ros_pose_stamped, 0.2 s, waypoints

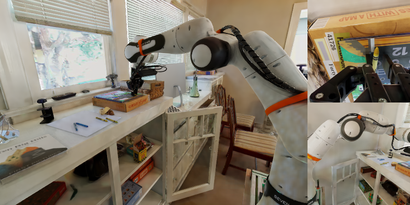R 781 -178 77, 25 -1 -97, 8 100 1, 24. Camera 125 526 294, 56 -78 -29, -82 -57 -2
pose: {position: {x: 0.7813, y: -0.1783, z: 0.0773}, orientation: {x: 0.040, y: 0.991, z: -0.002, w: 0.126}}
gripper: {position: 0.0238}

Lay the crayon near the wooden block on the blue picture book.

pose: {position: {x: 0.7794, y: -0.1788, z: 0.0790}, orientation: {x: 0.044, y: 0.992, z: -0.002, w: 0.122}}
gripper: {position: 0.0244}
